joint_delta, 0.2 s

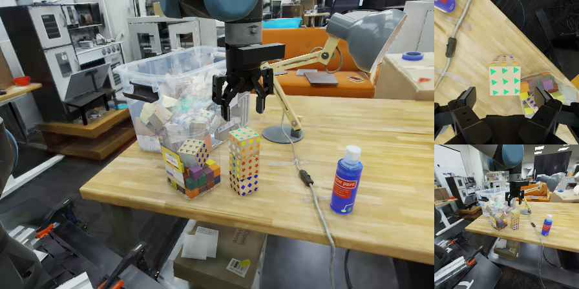R joints -214 -80 107 -117 -90 87, 509 -177 219, -1 1 -100, -86 51 1, 80. Camera 4 -464 458, 71 52 -48, 56 -82 -6

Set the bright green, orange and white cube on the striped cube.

R500487485525500500501
